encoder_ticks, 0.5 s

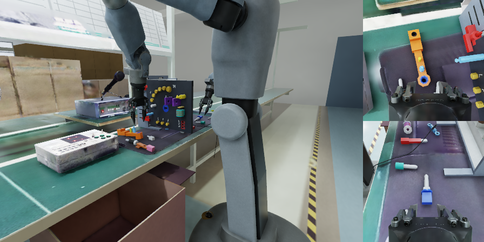R joints -12 16 -44 77 29 16 -66, 383 -360 38, -1 59 -80, 100 2 0, 42. L joints -54 -39 111 -115 -144 26 -38, 414 200 91, 17 -10 -98, -19 -98 7, 50. Camera -273 801 309, 57 -79 -24, -81 -59 0
1910,2230,1546,2923,2375,2228,1301,42,1432,1603,3307,745,404,2341,1612,50

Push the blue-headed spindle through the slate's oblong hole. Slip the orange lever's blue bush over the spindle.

1910,2229,1546,2923,2375,2228,1301,42,1466,1549,3298,769,301,2272,1541,50
